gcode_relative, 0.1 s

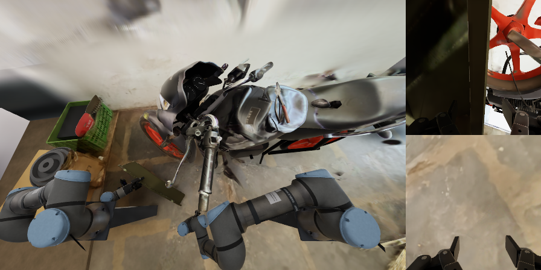R -44 50 226, 12 -27 -96, -93 30 -20, 70. L 257 536 309, 58 -75 -32, 33 -14 93, 69. Camera 80 -19 1567, 44 2 -90, 0 -100 -2

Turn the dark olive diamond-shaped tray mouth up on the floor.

T1 G91 G1 X0.0 Y0.0 Z0.0 A0.0 B0.0 C0.0 S69.8
T2 G91 G1 X-0.4 Y0.4 Z0.0 A0.0 B0.0 C0.0 S69.6
